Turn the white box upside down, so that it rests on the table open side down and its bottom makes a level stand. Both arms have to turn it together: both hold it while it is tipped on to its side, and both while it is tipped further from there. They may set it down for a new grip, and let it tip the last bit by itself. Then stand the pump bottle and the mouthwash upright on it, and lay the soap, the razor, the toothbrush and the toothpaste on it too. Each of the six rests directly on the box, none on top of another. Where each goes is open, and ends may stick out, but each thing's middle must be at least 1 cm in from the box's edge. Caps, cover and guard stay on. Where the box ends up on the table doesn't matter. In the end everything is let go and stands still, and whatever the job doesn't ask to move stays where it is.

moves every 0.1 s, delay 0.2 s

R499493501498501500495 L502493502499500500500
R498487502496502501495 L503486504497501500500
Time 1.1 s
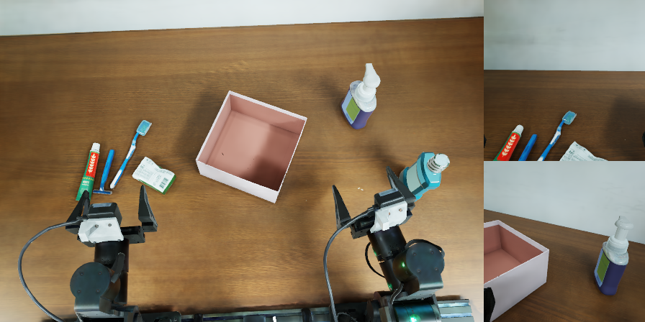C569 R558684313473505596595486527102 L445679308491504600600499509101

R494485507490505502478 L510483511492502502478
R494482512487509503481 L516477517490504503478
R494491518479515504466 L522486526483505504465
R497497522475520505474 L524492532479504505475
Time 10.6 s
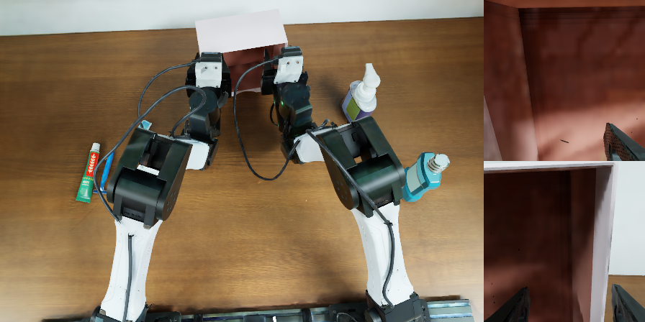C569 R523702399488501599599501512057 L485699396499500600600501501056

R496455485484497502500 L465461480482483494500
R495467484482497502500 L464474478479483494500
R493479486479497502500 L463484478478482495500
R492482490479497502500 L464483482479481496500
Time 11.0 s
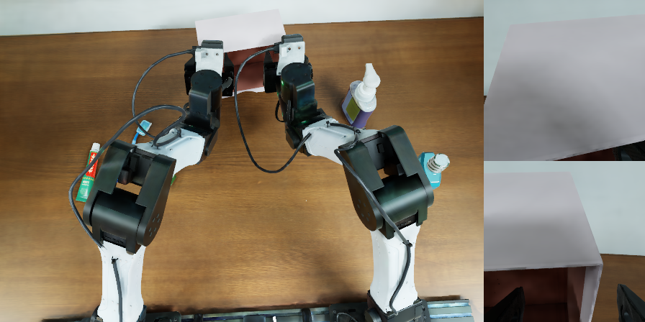C569 R525699393489532594599497512061 L486694389501531595600500499061

R491477495482497503500 L467483491481482497500
R491473500484498504500 L469484497483483498500
R492472505485499504500 L468483504485483499500
R492478508485499504500 L466486510485483500500
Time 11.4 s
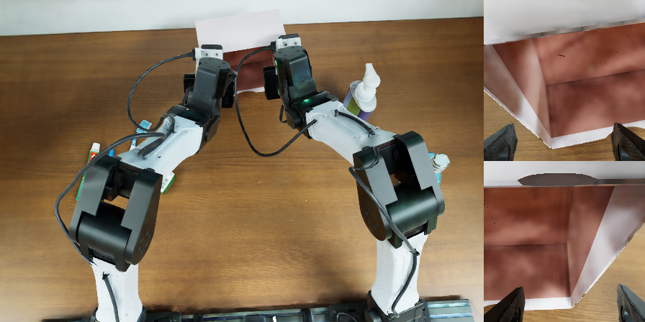C569 R525704387491563577599496515061 L486700381499563577600499502061

R491490508487499503500 L465493513488484501500
R491500506488499503500 L463502512490485503500
R491498504494499504500 L460503510495485505500
R492492504499499504500 L459498511499485506500
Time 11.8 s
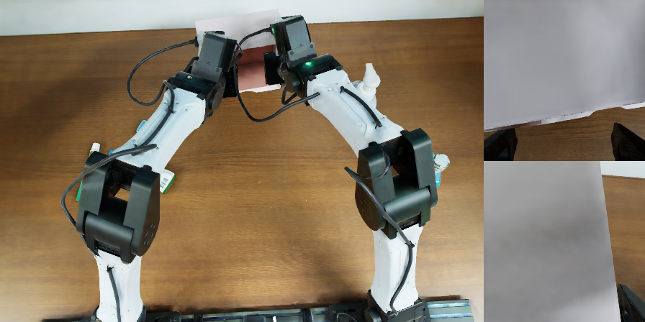C569 R525701388493577563599497516061 L488698381502577563600495504061

R494489503501499504484 L458495509501486507483
R494490503502500503484 L458495509502486508483
R495492502501500503475 L458496509502486509475
R495493502501500503482 L459496509502487509483
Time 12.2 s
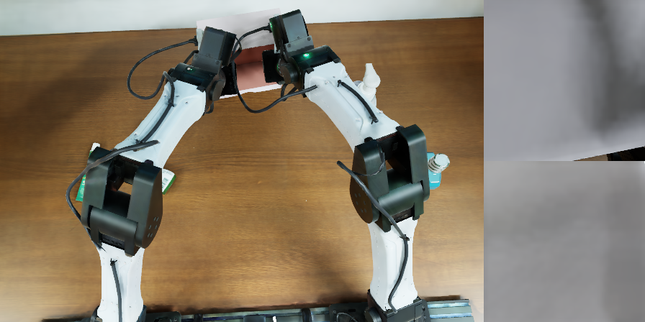C569 R524701389491578562599498516046 L488699381502579561600493505045

R495493501501499503491 L464497508503488508492
R492495500 L474498505503491508500
R493496500 L480498503502493508500
R495496500 L484499502502494507500
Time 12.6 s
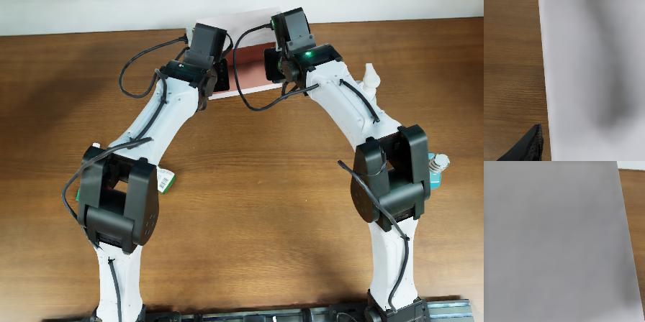C569 R525700390491578562599499515029 L483698383498579561599494510028

R498498500 L487499501501495505500
L490500501501497504500
L494500500
L497501499
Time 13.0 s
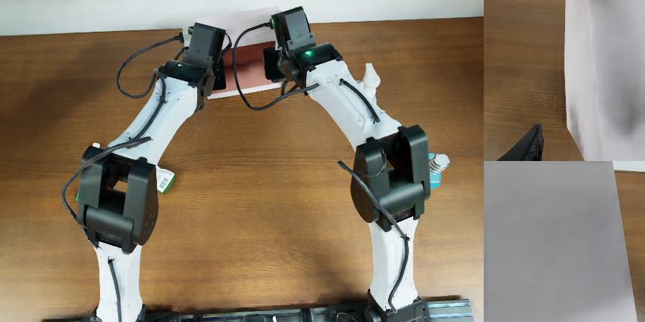C569 R524699390490578562599500515029 L479698383491578563599499515028

hold
L501502499
L501502499
L501502499
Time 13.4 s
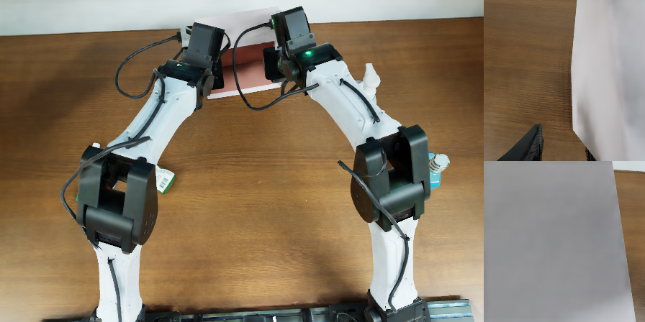C569 R524699390490578562599501516029 L478698383489577563599500516028

L501502499
L501502499
L501501499
L501502499
L501502499
R499499501500499499472 L501501498499499500472
R499499501500498500472 L501500497499498500472
R499499502501498500492 L501500497500498500493
R500499502501498500494 L500500498
R501499497505498500494 L500500493504498501500
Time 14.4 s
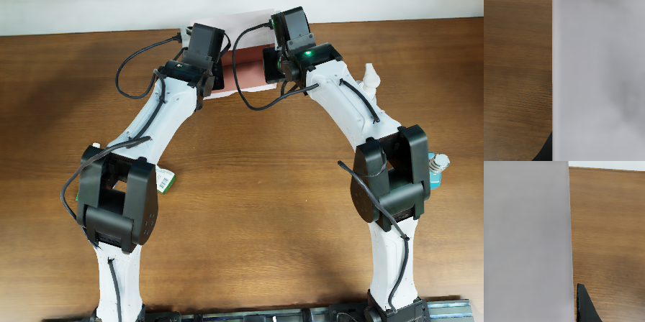C569 R524699390489578562599501516007 L478698383489577563599500516003

R502499491509498501494 L501500488509497501500
R505501478514499502494 L502501477513498502497
R507503470516500502494 L503503470516499503497
R508505466517501502494 L503505467517499504497
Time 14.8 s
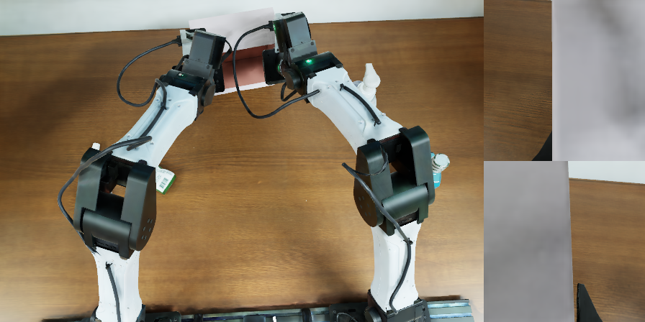C569 R523699390486569571598501519007 L478698382486569571598500519003

R508507465517501502494 L503507467517499504497
R509511465517501502494 L504509466517500504497
R508513465517501503494 L504510467517500504497
R508515466516501503494 L504513468517500504497
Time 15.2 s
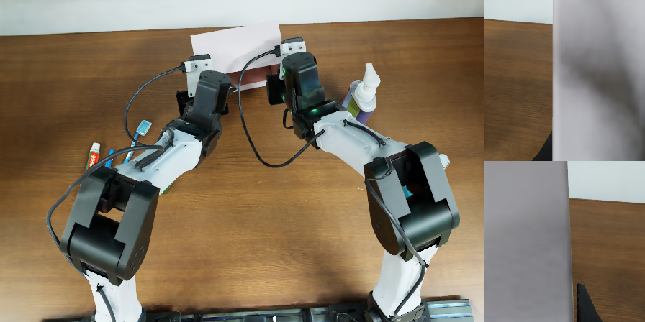C569 R525700382482547587598501519007 L480699374483547587598499519003

R509518468516501502494 L504515469516500505497
R510521471516502502494 L506518473517500505497
R510529474515503503494 L506522476516500506497
R510534477511503502494 L505525479512500507497
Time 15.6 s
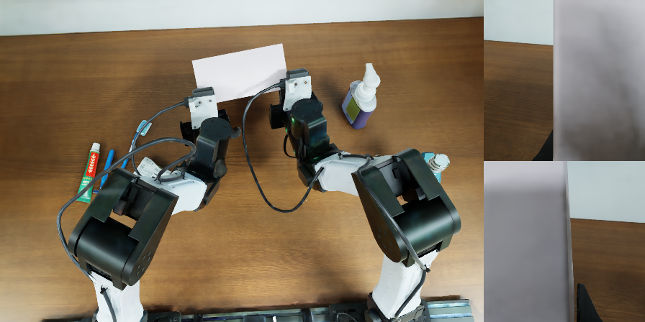C569 R525701373479520596598501521007 L480701364482521596598497520003

R510532481508503501494 L505523483509500507497
R509523488503503500494 L505514489504501505497
R508519492498503498494 L505511493500501504497
R507515494496503498494 L504509495498501502497
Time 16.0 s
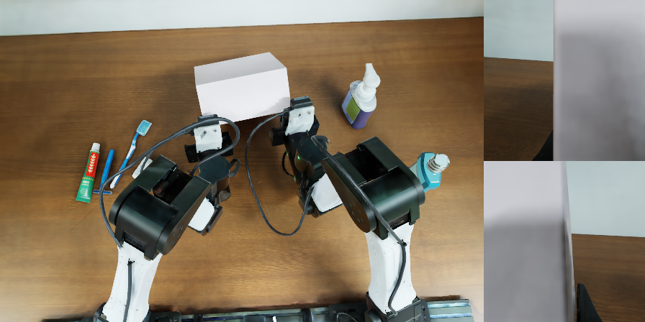C569 R526706368478503598598502522007 L481705359481505598598498520003

R508515494496503498494 L504509496497501502497
R508515495496503498514 L505509496497502502515
R508515495496503498512 L504509496497502502515
R508510489493503498508 L506504491494502499511
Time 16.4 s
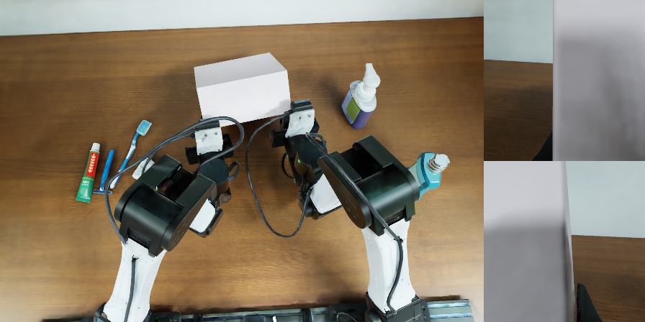C569 R526707368478503598598502522009 L481706358480504598598499520006

R506500484491502499500 L507494487493501496500
R504493476488501500500 L509485479491500491500
R502479474489500502500 L510474477492499486500
R502484471487500503500 L509480473490497484500
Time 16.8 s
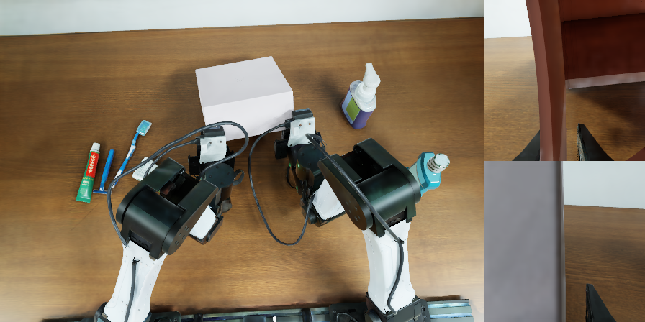C569 R529715361482520596598498519019 L483715352482522596598509516017

R503493470484501502500 L508489472488496483500
R503500468482501502500 L509494471486496483500
R503500468482501502500 L510495472486495483500
R502498473485501502500 L512493477488496483500
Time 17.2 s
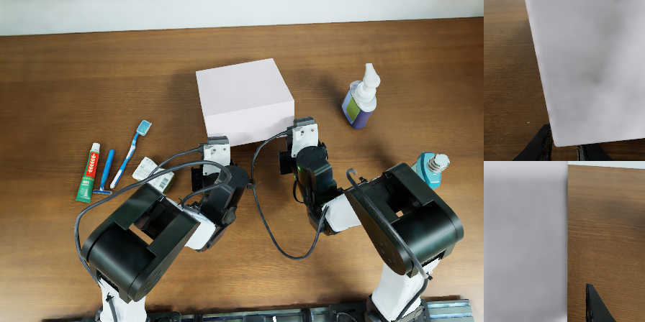C569 R532718349484545588598498520019 L484718340481546587598511515017

R500497478488501503500 L515491484491496483500
R497469485499500507500 L519462494502497480500
R495441489509500511500 L524435501511497477500
R503428492512499510519 L509423502512500479500
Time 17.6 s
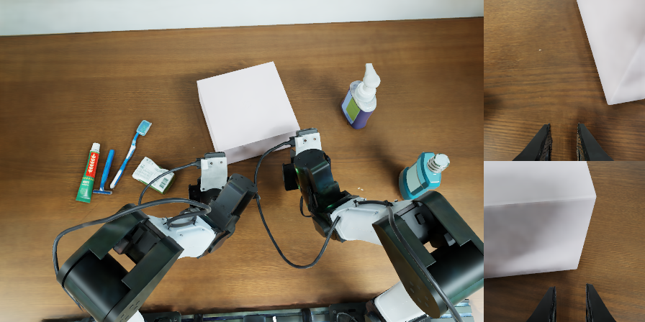C569 R535720339487561578598498518019 L483723328481563575598511516017

R513435492508498506519 L490429498508502484500
R524450497503496502537 L463452499501506491500
R530453506502495501528 L440475500496509498500
R538460518501492500534 L431493499491512503500
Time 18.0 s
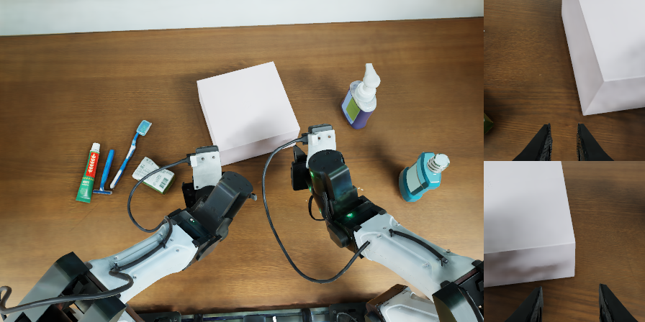C569 R539701336484554582598502517051 L480702327490559580598494517017

R544466525501488500522 L434499497488517504500
R555476528503485500511 L439504497486520502500
R558483529506481501500 L442508498485522500500
R552492528507479502500 L445497502489524498500
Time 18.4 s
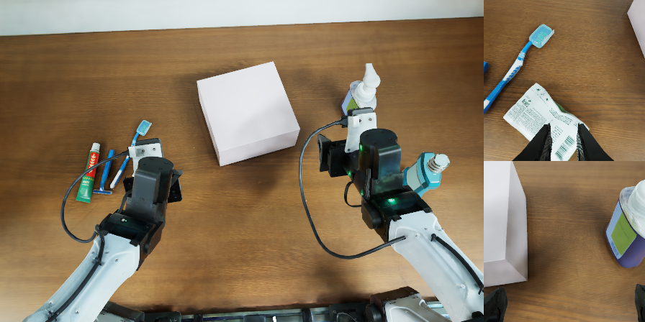C569 R560694343487557581599502515085 L450705326487572569598501517017

R544493528510478502500 L445482510494525497500
R518495526510480502500 L455480519500525498500
R499498523509484501500 L465489522503523499500
R489494515507488501500 L485500519505519499500
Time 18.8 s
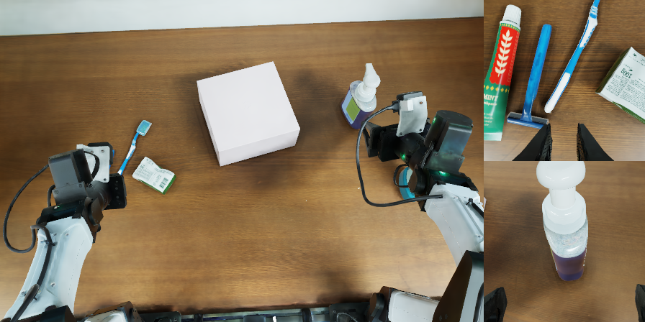C569 R580698352478556580597503525086 L427709322497585553600500506017

R492490509505493501500 L496504516506513500500
R495484507505495501500 L501495516508508500500
R496483507505496500500 L501492511506504499500
R497484507505496500500 L501491508505503499500
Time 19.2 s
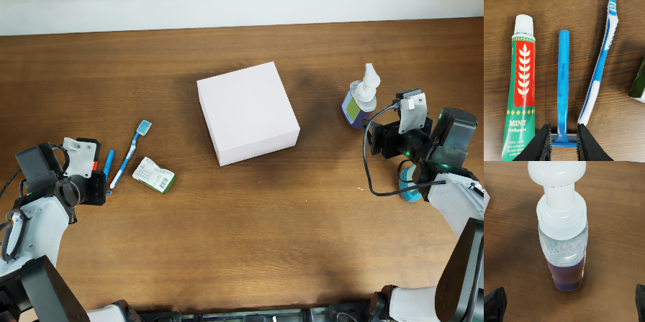C569 R579701353472554579595504531086 L423714325505585552600499492017

R497484506505496500500 L501490508505502499500
R497488504504497501500 L500490507505502499500
R498492502503498501500 L500490507505501499500
R499494501 L500491507505501499500
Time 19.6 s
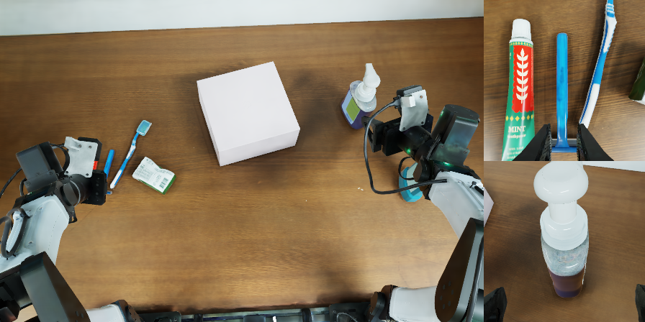C569 R578698355470552580594503534086 L424714326506585553600499490017

R500495501 L499492505504500499500
R501496501 L498493503
R501497501 L498494502
R501497501 L498494502
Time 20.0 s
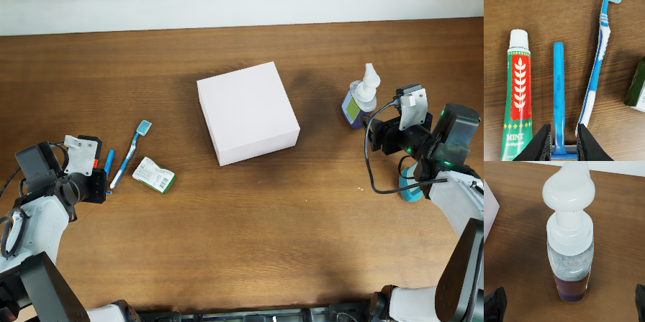C569 R577698355468551580594503535086 L424713327508583555599498489017

R501498500 L498495502
L498495502
L498496502
L499497502
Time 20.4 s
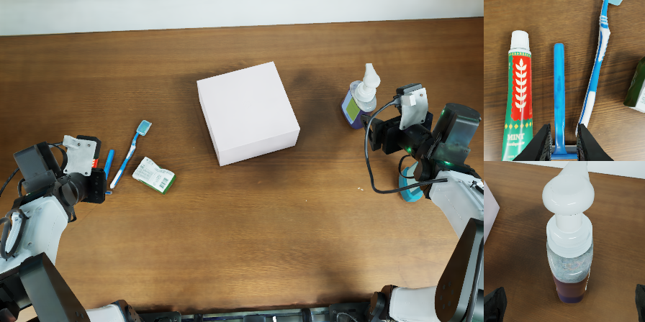C569 R577697355468550580594503535086 L424713327508583555599498490017

L499498502
L499498502
L499498502
L499498502
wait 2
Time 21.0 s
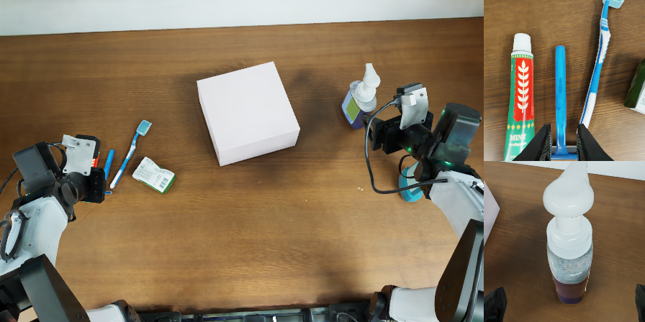C569 R577697355468550581594503535086 L424712327507582556599498490017

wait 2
L499508501
L499516503
L501529503
L504545500494500498500
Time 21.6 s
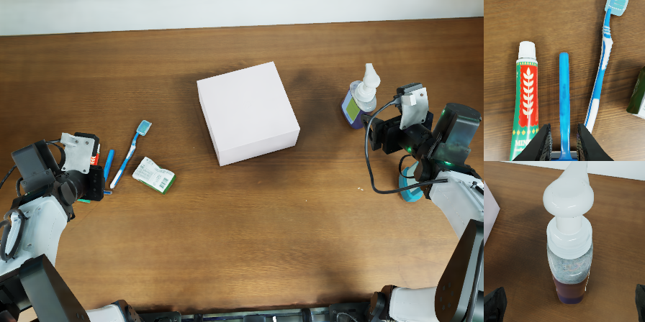C569 R577697355468550581594503535086 L422710330505580560599501490017

L508550496491500497500
L509549491490499497500
L510539490491499497500
L509534488492499497500
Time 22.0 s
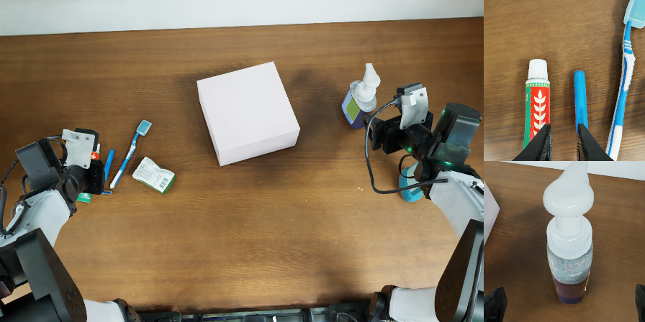C569 R577697355468550581594503535086 L421716335505578562599502490017

L509528486492499497500
L509526485492499497500
L509524484492499497500
L509524484492499498500
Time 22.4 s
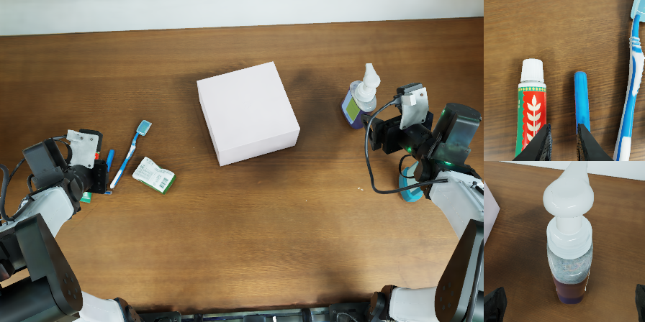C569 R577697355468550581594503535086 L421720336505579562599502490017

L509524484492499498500
L509523485492499498500
L507519487493499498500
L506519487493500498500
L506518487493500498500
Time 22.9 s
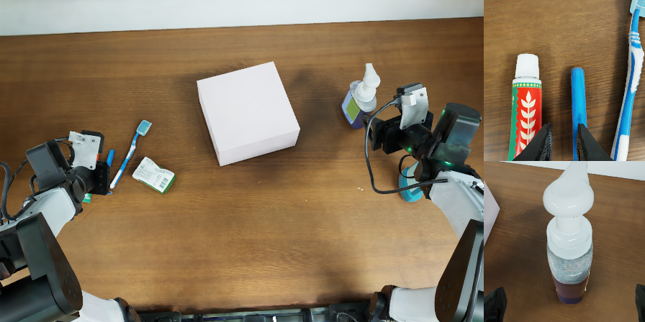C569 R577697355468550581594503535086 L421721335505579561600502490017

L506517487493500498500
L506517487493500498500
L506517487494500498500
L506517488494500498500
L506517487493500498500
L506517487493501498500
L506517487493501498500
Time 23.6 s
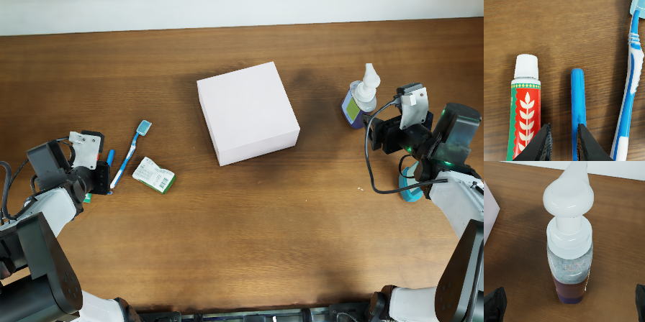C569 R577697355468550581594503535086 L421721335505579561600502491017

L506517488494501498500
L506516488494501498500
L506517487493501498500
L500500500500500500500
L500500500
hold
L500501498
L500502498
L500502498
L500501498
L500501498
L502499498498500500505
L504496497496501499505
L506495498495501499500
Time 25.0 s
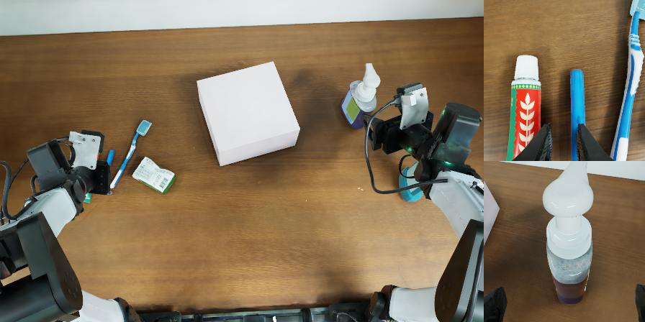C569 R577697355468550581594503535086 L421721335504579562600502491020

L507494499495501499500
L505495501497501500500
L504495502
L502495502
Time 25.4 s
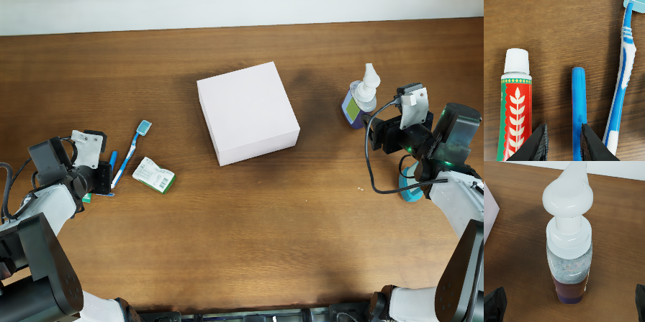C569 R577697355468550581594503535086 L423721334506582557599500490022

L501495502
L501495502
L500495502
L500495502
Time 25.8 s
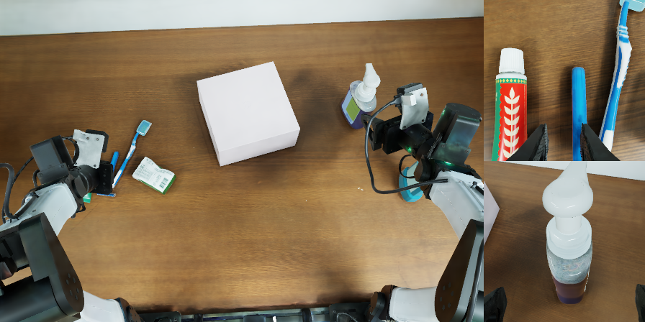C569 R577697355468550581594503535086 L424721334506583556599499490022

L500495502
L500495502
L500495502
L500495503
L500495503
L499495503
L499495503
L498495503
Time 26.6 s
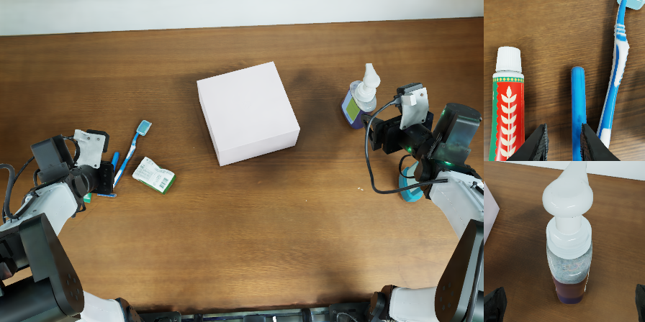C569 R577697355468550581594503535086 L424721334507583555599499489022

L498495504
L498496503
L498496503
L499496503
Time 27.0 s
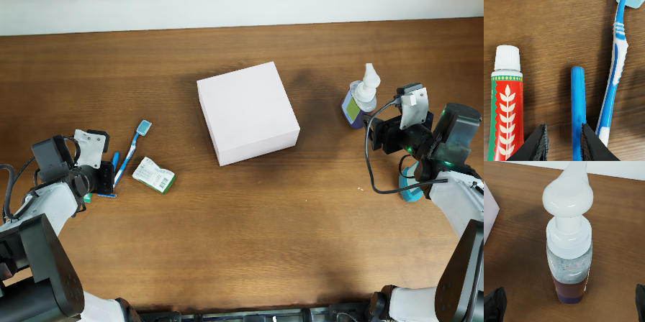C569 R577697355468550581594503535086 L424721334507583555599499489022

L498482504503500501500
L497468505505500501500
L504464513502504502505
L510464523499508502505
L523476535495516503511
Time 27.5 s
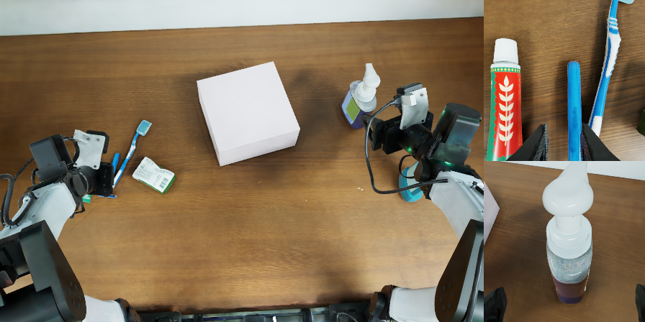C569 R577697355468550581594503535086 L425717333507585552599498489024

L531487542493521504509
L528500537493520504507
L521504528495517504500
L509503517498510503500
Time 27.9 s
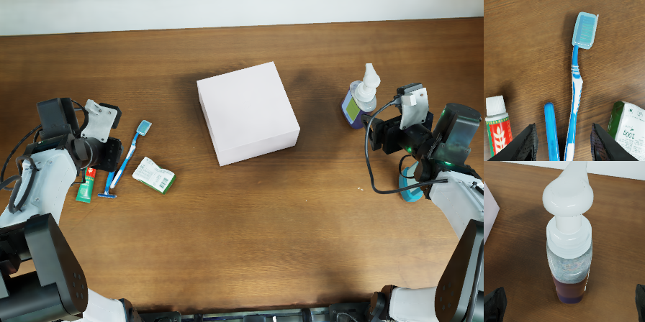C569 R577697355468550581594503535086 L435710344515589542596498472036

L503502511500506502500
L500503506500504501500
L500503505
L500504505
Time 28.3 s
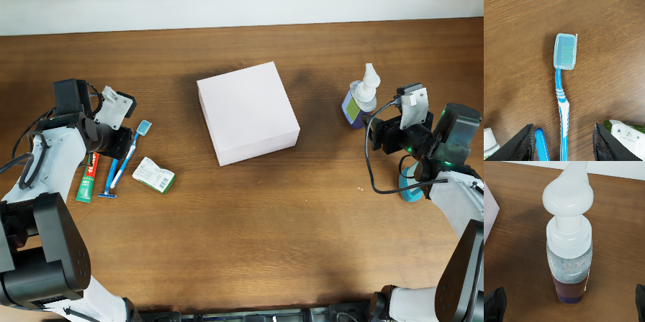C569 R577697355468550581594503535086 L437710347515591539594499465038

L500504505
L500504503
L500501502
L501499502
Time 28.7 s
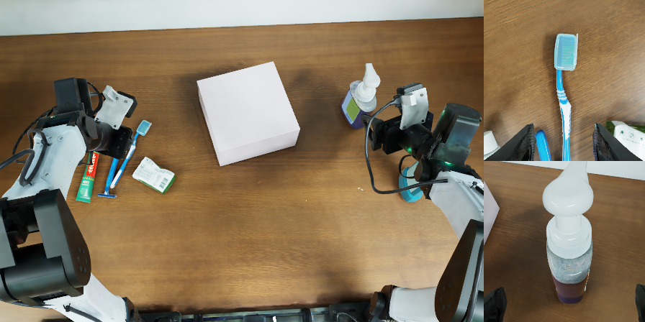C569 R577697355468550581594503535086 L437711347516591538593499464038

L500499502
L501499502
hold
L501507502
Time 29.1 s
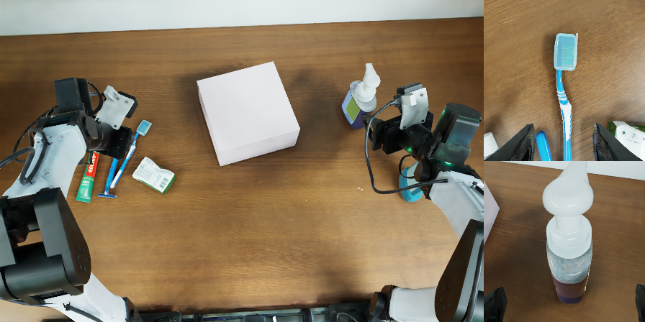C569 R577697355468550581594503535086 L437711348516591538593500463038

L501516502
L502528502499501498500
L505538498497501498500
L506540494495501498500
L507537491495501498500
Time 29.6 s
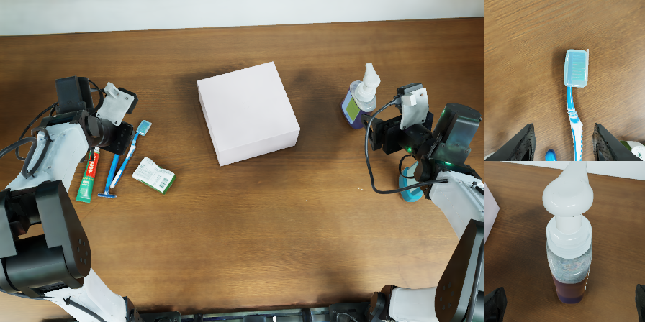C569 R577697355468550581594503535086 L436714352515589543593502463038

L508527491496501498500
L507521490496501499500
L507515489496501499500
L506512489496500499500
